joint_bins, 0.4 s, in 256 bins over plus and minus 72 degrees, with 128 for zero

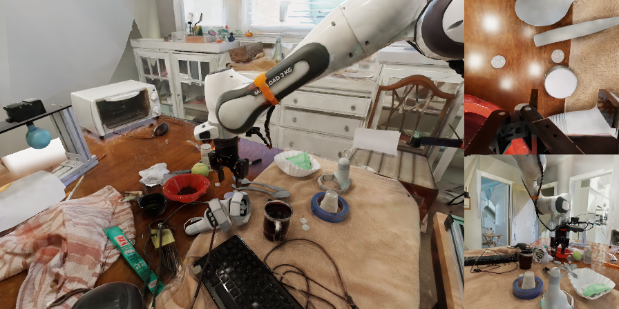R joints -7 46 11 -83 -8 123 -80, 695 25 60, -9 2 -100, -99 8 9, 62. Camera 362 531 528, 46 -72 -51, -85 -53 -1

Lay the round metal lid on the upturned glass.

127 128 129 127 127 129 128 188
